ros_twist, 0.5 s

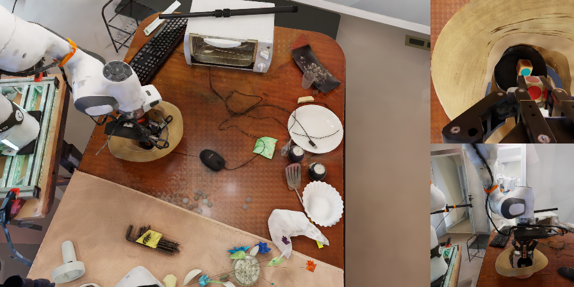R 452 -46 136, 0 0 -100, -96 29 0, 19. Camera 660 -554 1078, 4 43 -90, 100 -8 0

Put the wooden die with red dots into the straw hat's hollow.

twist: {linear: {x: -0.001, y: 0.000, z: -0.050}, angular: {x: 0.00, y: 0.00, z: 0.00}}
gripper: {position: 0.000}
